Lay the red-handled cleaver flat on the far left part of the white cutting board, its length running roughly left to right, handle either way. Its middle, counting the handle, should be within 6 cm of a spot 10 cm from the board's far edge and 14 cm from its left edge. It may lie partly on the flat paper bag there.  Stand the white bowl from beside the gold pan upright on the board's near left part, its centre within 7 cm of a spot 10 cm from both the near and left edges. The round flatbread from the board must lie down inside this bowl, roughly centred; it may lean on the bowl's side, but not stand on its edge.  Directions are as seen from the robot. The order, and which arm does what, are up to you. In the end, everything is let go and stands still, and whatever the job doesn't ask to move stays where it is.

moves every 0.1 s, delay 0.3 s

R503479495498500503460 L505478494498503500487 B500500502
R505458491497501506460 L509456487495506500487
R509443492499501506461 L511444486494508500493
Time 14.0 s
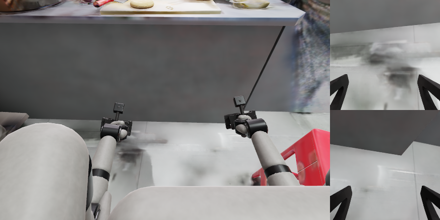C546 R590654388515563576597476501089e578603270 L442662383483569570597523501089e454604268

R509447490497501505481 L512448484493508500500
R506450488496500506500 L513451483493508499500
R505448490497500506500 L512448485494508499500
R507443493498500506500 L510444487494508500500
R505445492498500506500 L510444486494508501500
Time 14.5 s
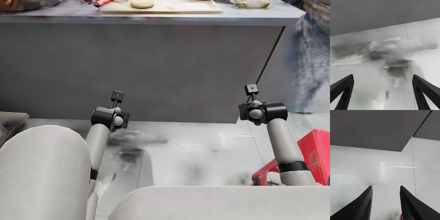C546 R593632382510571570599487499035e582602269 L448637375491576564597522488076e446601265

R506444492498500506500 L511444486495508500500
R504445492498500506500 L510445486494507500500
R505443492498500506500 L504444487496508502500
R507465495 L500462490495504502500e479456506
R511465493497502502500 L496457493497505503500
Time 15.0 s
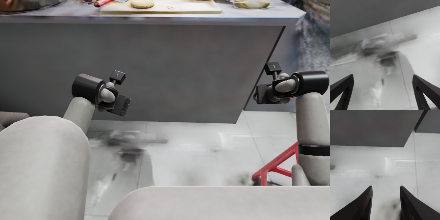C546 R595606377501576565600500499035e587595274 L455610368502582558595517472076e435590270

R506475494498501502500 L502476491495502502500
R509463493498502502500 L503462490497506501500
R506472495 L504472492497503501500
R504485497 L501482496498499503500
R502475494497501503500 L503473493497503501500
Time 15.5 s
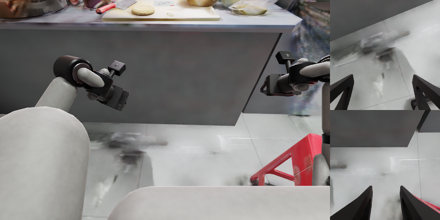C546 R597599375498577564600504498035e594591276 L456604364507585553592515464076e427582273

R503479493497501503500 L505477490495501501500
R508463493499499503500 L502460492497505501500
R503472496498501502500 L503471493497503501500
R506483497498503500500 L500481497497499503500
R504474495499500503500 L504473492496503501500
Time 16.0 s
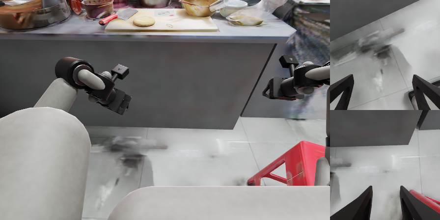C546 R598602372493579561600510499035e595592274 L459605360511587548590513458076e425580272

R501477495498501504500 L504476491495501501500
R506464494500499504500 L502460491497505501500
R502473494497501503500 L503471492496501502500
R509463493499499503500 L503461490497506502500
R504476494498500502500 L504473492497503502500
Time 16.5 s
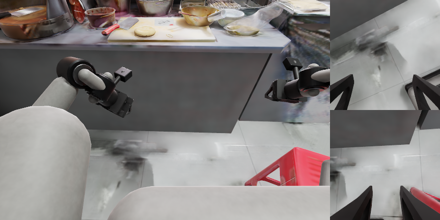C546 R600604370490579560599514498035e596591273 L462606357513589543588510453076e423577272

R504484496496504499500 L502482497498499503500
R505476494498501502500 L504473492496503500500
R500476495499501504500 L504476490495501501500
R502483496497504501500 L498480498499499503500
R504475494498500502500 L504471492497502502500
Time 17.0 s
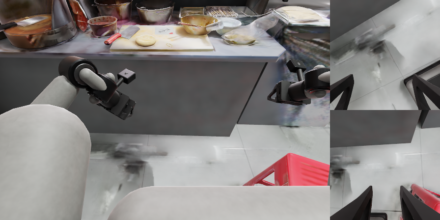C546 R602605368487580558598518497035e598591271 L464608353515591538585508448076e422575272

R500478494498500504500 L505476490496503501500
R503484497497503501500 L499481498
R506474495498501502500 L503472492497502501500
R500477494497502503500 L504476491496503500500
R507464493499499504500 L503460492497504501500
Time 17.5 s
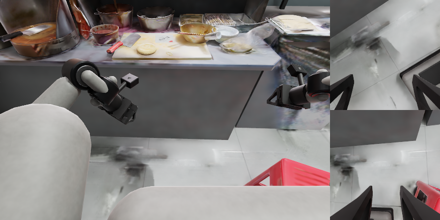C546 R604608366487582556598520494035e598591270 L465610352514592537583510446076e421573272

R505474494498501503500 L503471493497503501500
R506483496497504499500 L499482498
R504475493498500502500 L502472493497503501500e492449502
R498477493496501504500 L502474492496503500500e491447502
R508464493499500503500 L501457496498503502500
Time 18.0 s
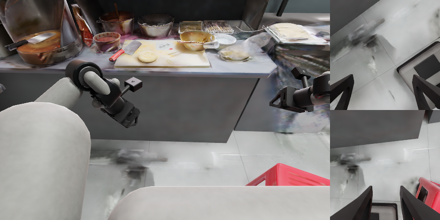C546 R605610364483582555597525494035e600590269 L468611348516593532581506441076e420571272

R505473495498501502500 L500471495497502501500
R504482496497504499500 L500484498e495456499
R505475494498501502500 L504472492497504500500e493445502
R499476494496502504500 L499472492497503502500
R507464493498499504500 L502455495498504501500
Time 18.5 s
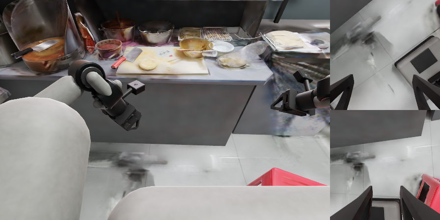C546 R606612361479583552596529493035e601590267 L470612345518595526578503437076e417565273

R506473494498501502500 L505473490496503500500e498454503
R504482496497504499500 L503484495e498454501
R500494498497503499500 L496492501
R496498498 L495494502
R498499499 L499496500
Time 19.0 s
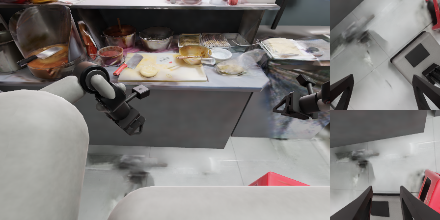C546 R608613359476583550594533491035e602590266 L473614341520596521574499433076e416559274

hold
R499502499 L499501499
R499502499
hold
hold
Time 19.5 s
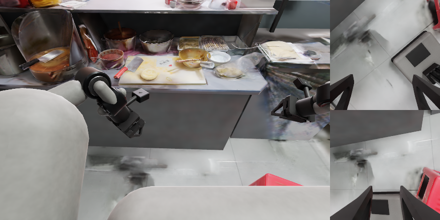C546 R607617359477584549594532489035e601591266 L472617342519596521574500433076e416557274

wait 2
B505500500
B510500500
B515500500
B518500500
B519499500
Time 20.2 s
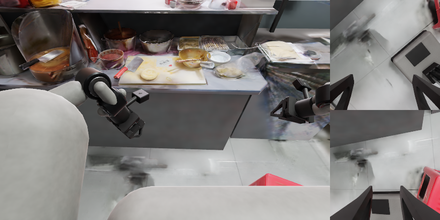C546 R607618358476584548594533489035e600591266 L472618342519596521574500433076e416557274

B519499500
B519499500
B519499499
B519499500
B519499500
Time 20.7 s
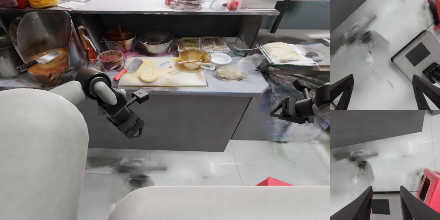C546 R607618358476584548594533489035e600591266 L472618342519596521574500433076e416557274

B519499500
B519499500
B519499500
B519499500
B519499500
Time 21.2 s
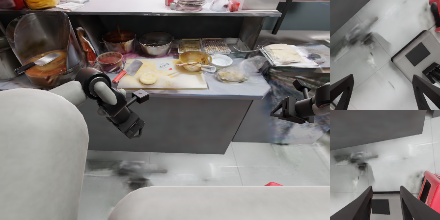C546 R607618358476584548594533489035e600591266 L472618342519596521574500433076e416557274

B519499500
B519499500
B519499500
B519499500
B519499500
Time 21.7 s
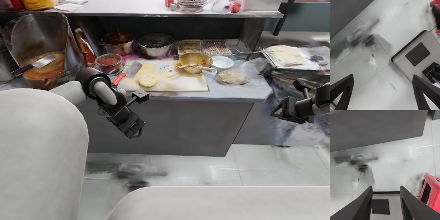C546 R607618358476584548594533489035e600591266 L472618342519596521574500433076e416557274

B519499500
B519499500
B519499500
B519499500
B519499500
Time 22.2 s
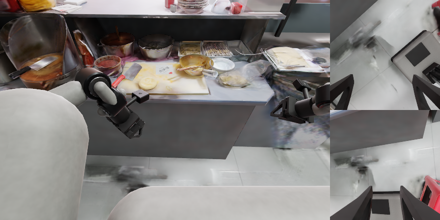C546 R607618358476584548594533489035e600591266 L472618342519596521574500433076e416557274

B519499500
B519499500
B519499500
B519499500
B519499500
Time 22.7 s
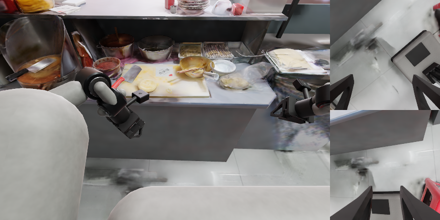C546 R607618358476584548594533489035e600591266 L472618342519596521574500433076e416557274

B519499500
B519499500
B519499500
B519498500
B519498500
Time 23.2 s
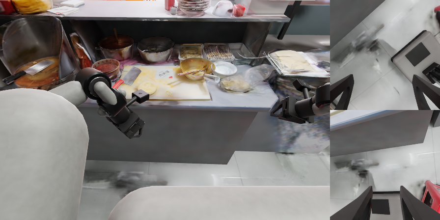C546 R607618358476584548594533489035e601591266 L472618342519596521574500433076e416557274

B519498500
B519499500
B519499500
B519499500
B519499500
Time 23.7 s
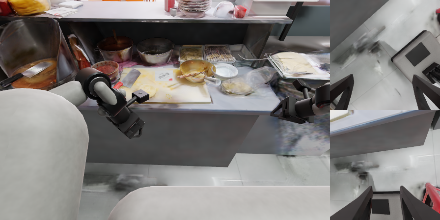C546 R607618358476584548594533489035e600591266 L472618342519596521574500433076e416557274

B519499500
B519499500
B519499500
B519499500
B519499500
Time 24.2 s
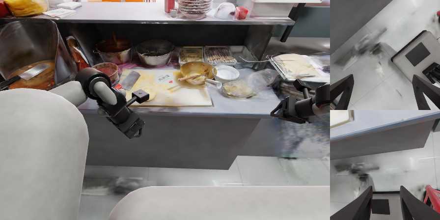C546 R607618358476584548594533489035e600591266 L472618342519596521574500433076e416557274

B519499500
B519499500
B519499500
B519499500
B519499500
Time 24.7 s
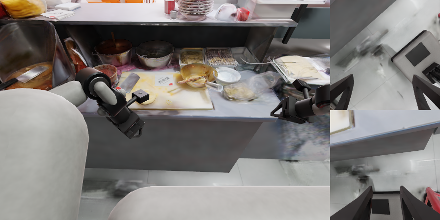C546 R607618358476584548594533489035e600591266 L472618342519596521574500433076e416557274

B519499500
B519499500
B519499500
B519499500
B519499500
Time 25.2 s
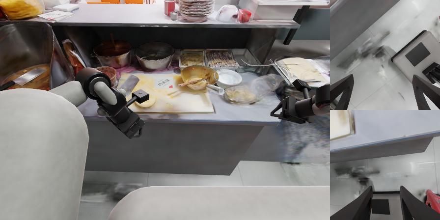C546 R607618358476584548594533489035e600591266 L472618342519596521574500433076e416557274

B519499500
B519499500
B519499500
B519499500
B519499500
